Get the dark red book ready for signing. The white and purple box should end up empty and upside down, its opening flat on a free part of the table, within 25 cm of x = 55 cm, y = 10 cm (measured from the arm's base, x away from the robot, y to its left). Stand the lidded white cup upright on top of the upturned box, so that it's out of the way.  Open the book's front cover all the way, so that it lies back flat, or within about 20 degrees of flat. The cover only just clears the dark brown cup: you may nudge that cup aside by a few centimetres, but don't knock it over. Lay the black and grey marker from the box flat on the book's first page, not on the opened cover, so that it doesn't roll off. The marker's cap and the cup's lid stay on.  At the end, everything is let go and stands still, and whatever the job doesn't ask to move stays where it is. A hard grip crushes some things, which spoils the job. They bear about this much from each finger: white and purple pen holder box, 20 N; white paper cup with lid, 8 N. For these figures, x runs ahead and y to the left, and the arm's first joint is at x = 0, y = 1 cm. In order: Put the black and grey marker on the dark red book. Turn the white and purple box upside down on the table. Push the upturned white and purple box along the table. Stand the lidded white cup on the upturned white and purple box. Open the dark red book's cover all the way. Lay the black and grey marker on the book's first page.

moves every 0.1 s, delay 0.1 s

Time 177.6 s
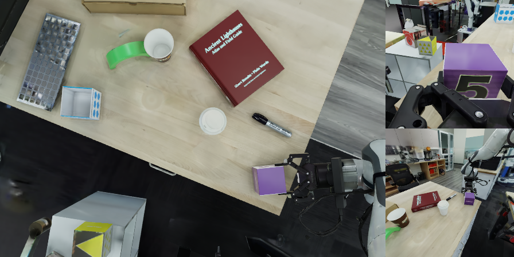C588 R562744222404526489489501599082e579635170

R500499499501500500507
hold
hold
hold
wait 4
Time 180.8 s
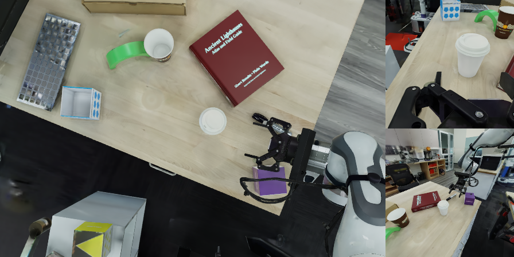C588 R538733255412540526527499596088e561617164

R480526516498508499500e496511509
R484525515498507500500
R487524514498506501500
R490523514499505501500
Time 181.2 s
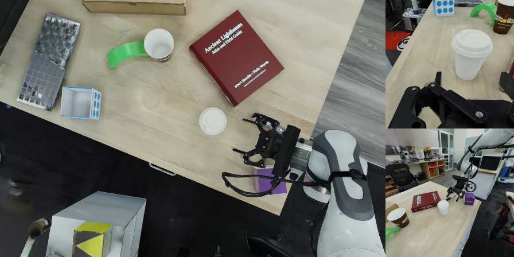C588 R531738258414543529532499595088e559618166

R491521514500505501500
R492519515500504500500
R493517515500504500500
R493516516500504500500
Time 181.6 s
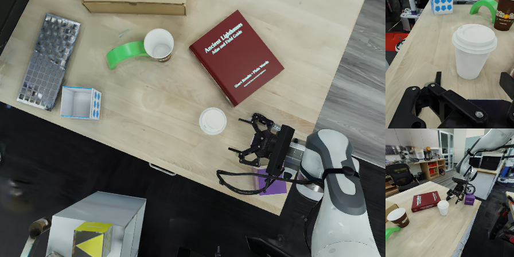C588 R529742258415542530534500594088e558620167

R493515516500504500500
R492516515500504500500
R493515513500503500500
R494514512500503500500
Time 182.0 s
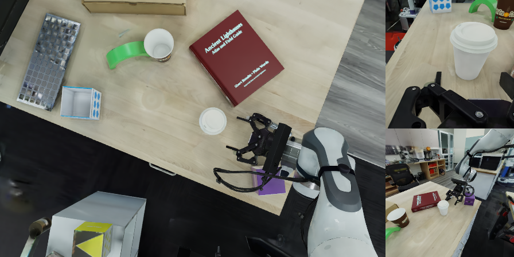C588 R527743260415543531535500594088e558621168

R496513511500503500500
R496512511500503500500
R497511510500503501500
R497511510500503501500
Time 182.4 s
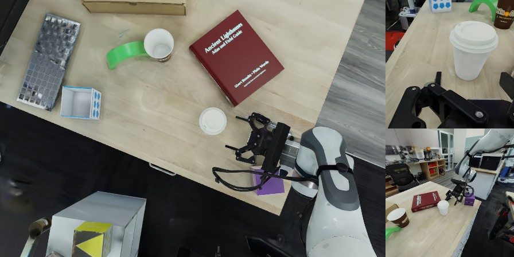C588 R527744260415543531535500594088e557622169

R497511508
R497509505
R497506503
R498503501
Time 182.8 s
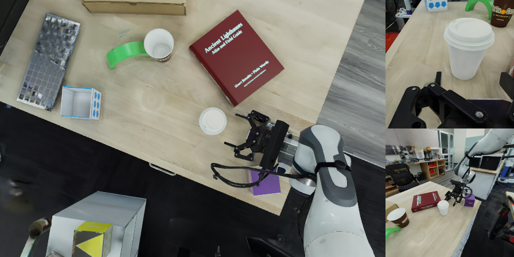C588 R526747262416542533537501593088e557624170

hold
R501497500
R502496500
R502496500
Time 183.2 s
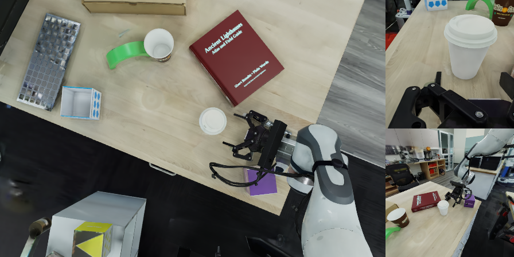C588 R526748263416542533537501593088e557625171

R502496500
R502496500
R502496499
R501497499
R501497498
R501497498
R501497498
R501498498
R501499497
R501500497
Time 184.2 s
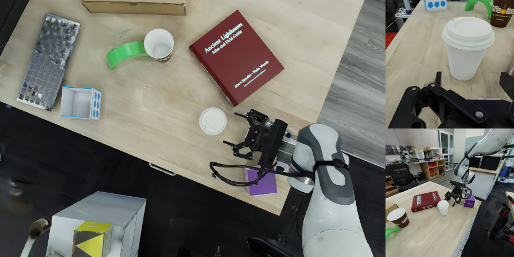C588 R526747263416542533537500593088e557625170

R500500497
R500500497
R500499498
hold
hold
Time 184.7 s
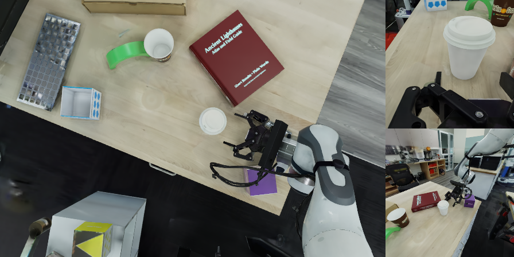C588 R526747263416542533537500593088e557624170

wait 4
R489502504
R481504508
R475505512
R475506513
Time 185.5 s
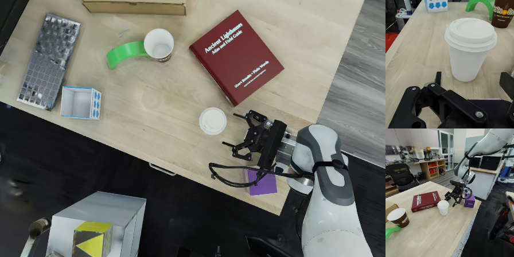C588 R524746263415542533536500593088e557624170

R476507514
R478507514
R481508513
R483508512
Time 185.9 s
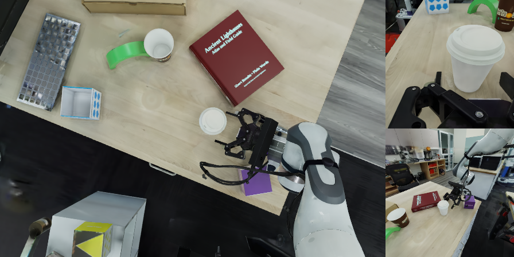C588 R519746264415542533536500593088e555624170

R485509512
R485509512
R484510512
R486510512
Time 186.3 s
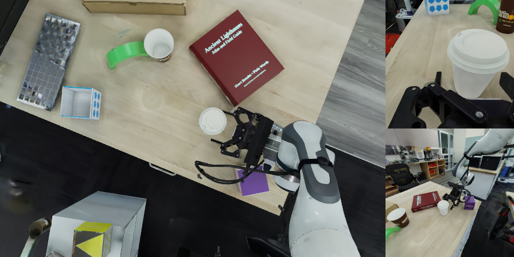C588 R516746265415542533536500593088e554624170

R488510511
R490511510
R492511510
R493511510
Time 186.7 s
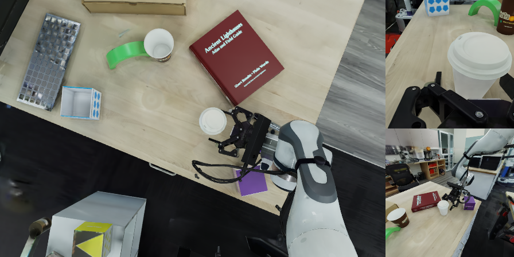C588 R514746265416542533536500593088e553624171

R493511508
R494511507
R494511505
R495510503
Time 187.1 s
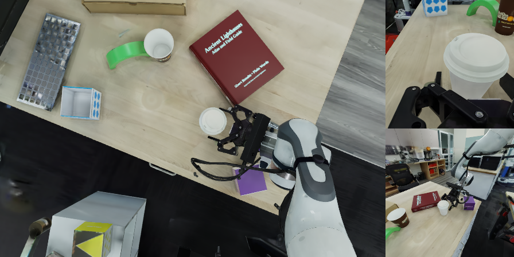C588 R514746267416542533537500593088e553625171

R495510502
R495510502
R495510502
R495510502
R494510502
R494510502
R494510502
R494510502
R495510502
R495510502
R495510502
R495510502
R495510502
R495510502500500500481
R495510502500500500481
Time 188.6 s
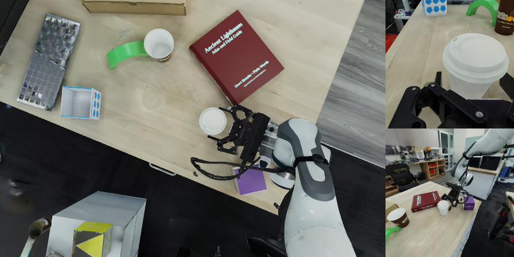C588 R514746267416542533537500593088e553625171

R495510502500500500481
R495510502
R495510502
R495510502
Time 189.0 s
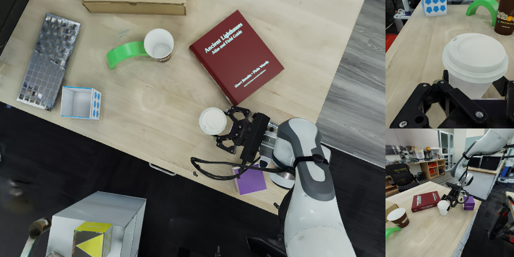C588 R514746267416542533537500593069e553625171

R495510502
R495510502
R495510502
R495510502
R495510502
R495506502
R495502501
R495495501
R495488501
R498473498
R502459495
R511445487
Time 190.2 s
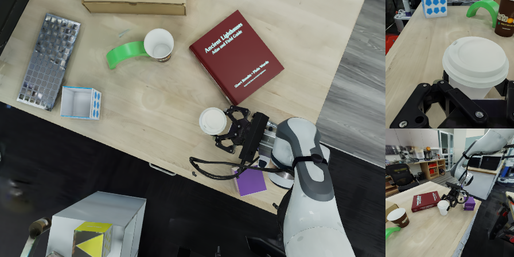C588 R513744268416542533537500593069e552624170

R519437475
R518450473
R513466475
R507482479
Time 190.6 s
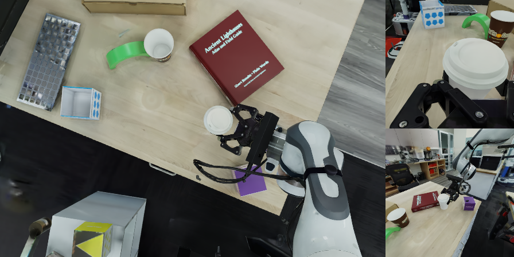C588 R516730267417542536539499592069e552616164

R503493483
R502497486499497500500
R502496488
R503494492
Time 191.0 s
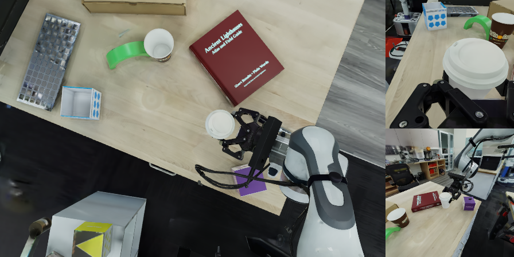C588 R517729264416543534538500593069e553612162

R503493495
R503494497
R501496498
hold
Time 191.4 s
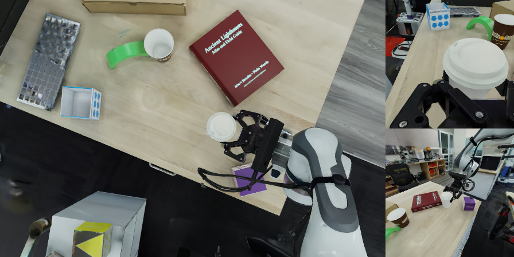C588 R518727262416542533537500593069e553612161

hold
R499502501
R499502501
R499502501
R499502501
R499502501
R499502501
R499502501
R499502501
R499502501
R499502501
R499502501
R499502501
R500502502
R500501502
R500501502
R500501502
R500500502
R511496492
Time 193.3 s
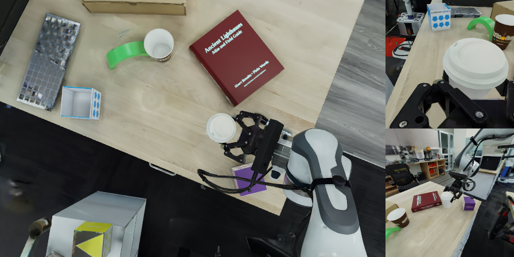C588 R518727262416542533537500593069e553611160

R521492481
R530489471
R526487472
R527479467
R527475464
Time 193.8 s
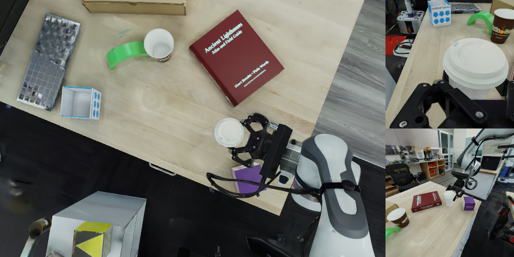C588 R524728258416544533537501593069e555610159

R530472459
R523476466
R524474465
R524474463
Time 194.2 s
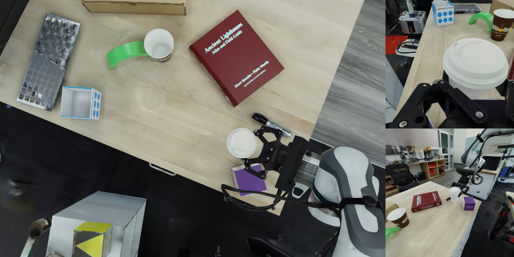C588 R532723250416544533538502593069e557605154

R528473459
R521477467
R523476465
R524477463
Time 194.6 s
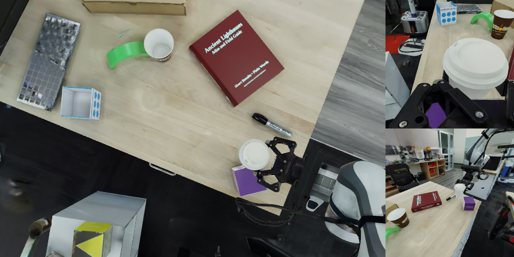C588 R540719243416544533537502593069e559601148

R528477459
R521480467
R523485465503500501500
R523492464
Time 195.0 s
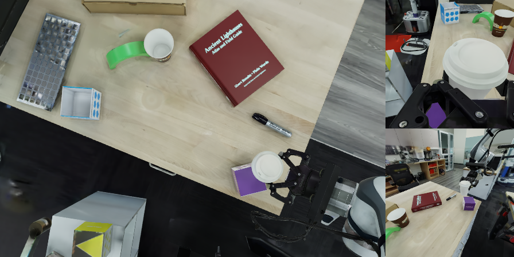C588 R548716235416544533537502593069e561598143

R524497462
R520496468503500501500
R513502475503500501500
R507506482503499501500
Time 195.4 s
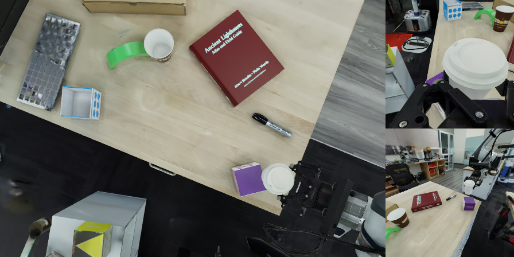C588 R555717227417544533538502593069e563597141

R502509486503499501500
R502510489503498501500
R502511491
R502511494
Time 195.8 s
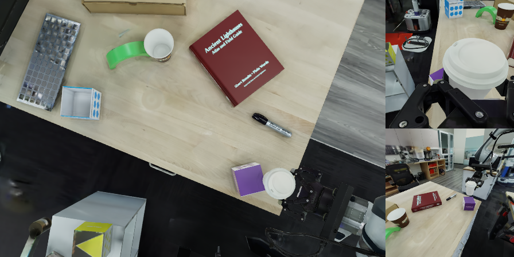C588 R556720224416544533538502593069e564598141

R502509495
R503505497
R503504499503500501500
R503504501503501501500
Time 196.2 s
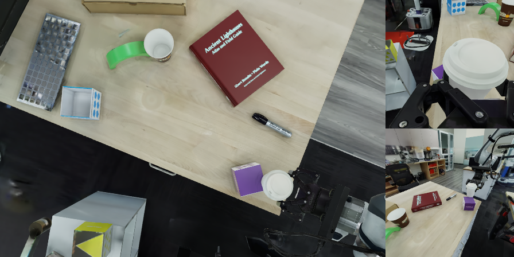C588 R556724222416544532536502593069e565599144

R503505501503501501500
R504504502503501501500
R504503503503501501500
R504501503504501501500
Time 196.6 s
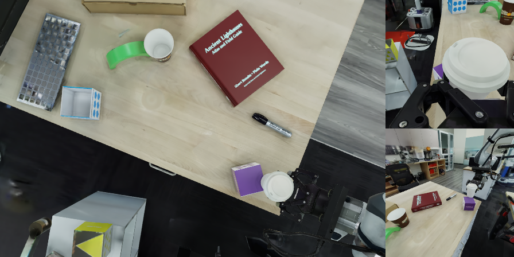C588 R555725222416544531536503593069e565600144

R504499504504501501500
R504498504504501501500
R504498504504501501500
R503498504503501502500
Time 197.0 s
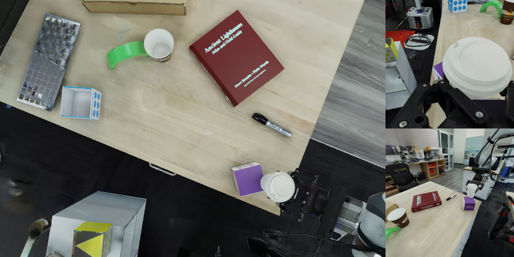C588 R556726222416544532536502593069e565600145

R501498503
R500499502
hold
R498499501
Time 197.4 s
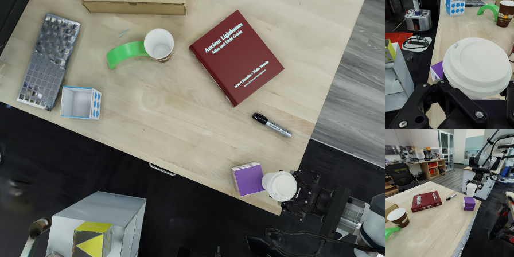C588 R557725223416542533537500593069e566600145

R498499500
hold
hold
hold
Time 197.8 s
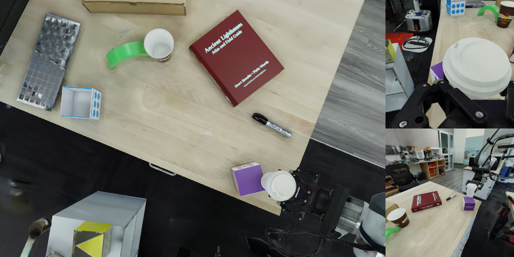C588 R556725223415542533537500593069e566600145

hold
R496488500
R492477500
R479477500
R467479499
R468485497
R467493494498501498500
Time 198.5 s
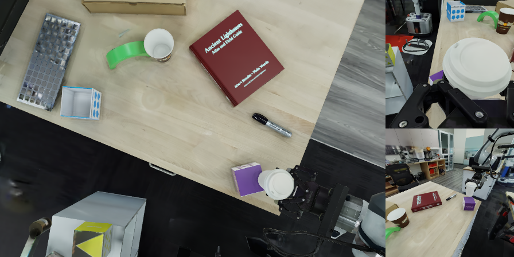C588 R552721225415540533536499593069e565599143

R470498493498502498500
R473500493498502498500
R478500493498502498500
R485503493498502497500
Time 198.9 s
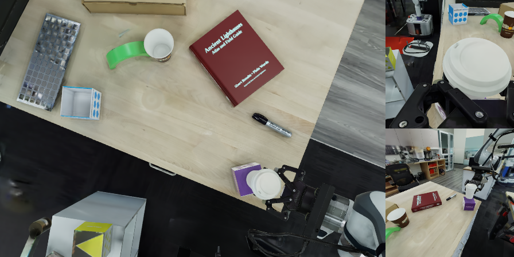C588 R544721225414540533536500593069e562597142

R491505494499502497500
R494506494499501498500
R496506494
R496509494
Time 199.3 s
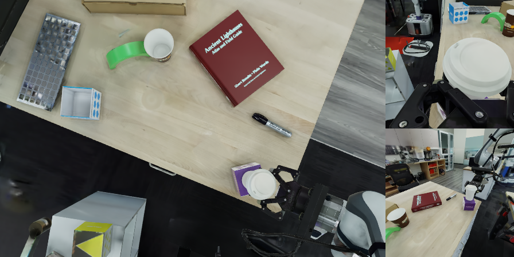C588 R542722224415541533536501593069e561597142

R497511495
R497513495
R497512496
R497510496
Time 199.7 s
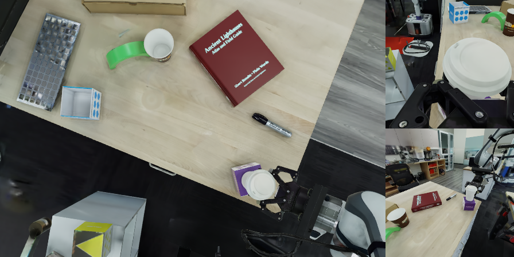C588 R542723224415540533537501593069e561598143

R497507497
R497506498
R497505498
R497505498
R497504497
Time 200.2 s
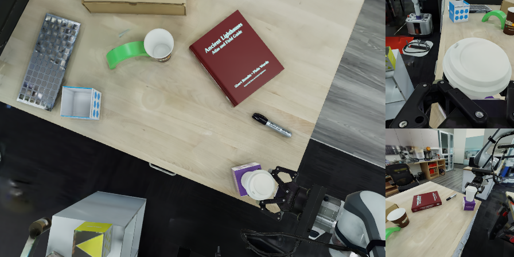C588 R541724224415541533537501593069e561598143

R498504497
R499502497
hold
hold
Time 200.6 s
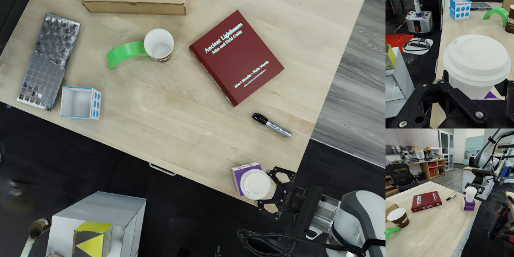C588 R541726223415542533536500593069e561598143

R502498500
R501498500
R501498500
R500498500
R500498500
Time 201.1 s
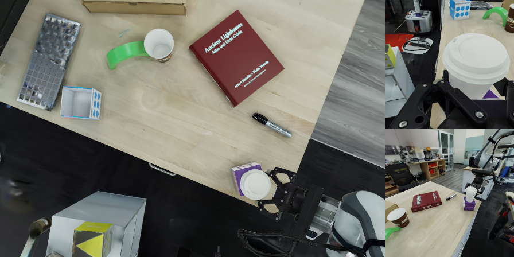C588 R541726223416542533537500593069e561598143

R499498500
R499498500
R499498500
R500498500
R500498500
R500498500
R500498500
R500498500
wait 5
R500500499500500500519
R500500499500500500519
R500500499500500500519
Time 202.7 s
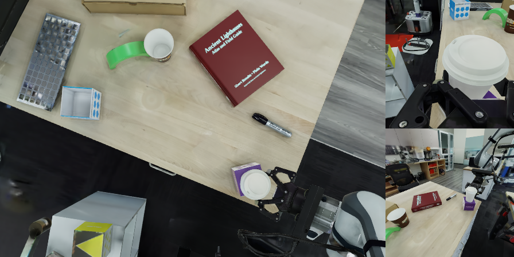C588 R541725223416542533537500593075e561598143

R500500500500500500507
hold
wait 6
R514497494
R527494489
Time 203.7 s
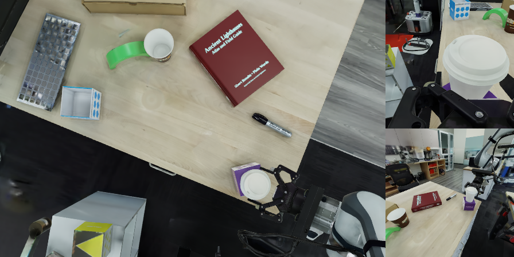C588 R541725223416542533537500593088e561598143

R540492483
R534493484
R538493488501499498460
R539494492502497496460
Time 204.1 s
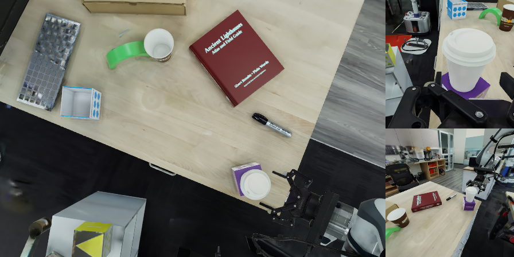C588 R550723220416542535539500592088e563597141

R537496494503496496460
R531500512506494493472
R523505528509493490488
R515510535510492489500
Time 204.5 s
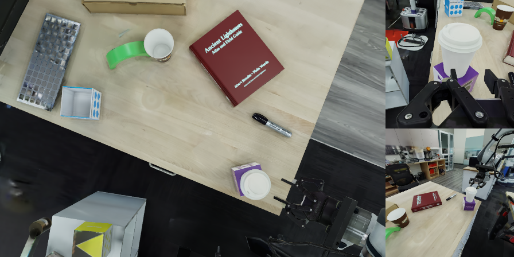C588 R560721220418543537538493592046e565597140

R513517542510491487500
R512523547511491486500
R511526546510492487500
R511526550511492487500
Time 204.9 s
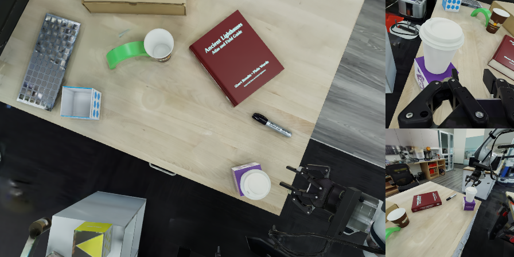C588 R563720230421548538530478593044e565598143

R512526553511493487500
R512525550511494488500
R512524552511494488500
R512524554512493487500
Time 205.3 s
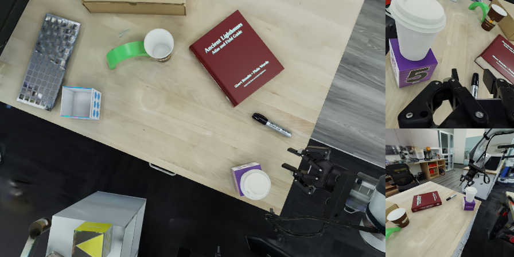C588 R566723242424552539521463591044e565603149

R512523551511494488500
R512523553512494488500
R512524554513494487500
R511524551512494488500
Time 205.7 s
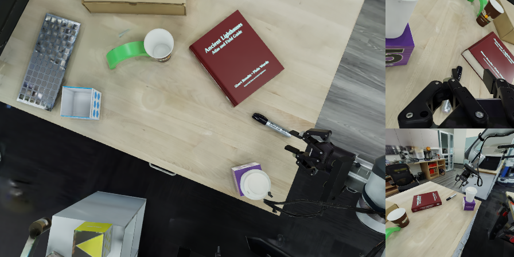C588 R568725255428556542511450586044e565607154

R511524553512494488500
R511524555512493487500
R511524552512494488500
R511524554512494488500
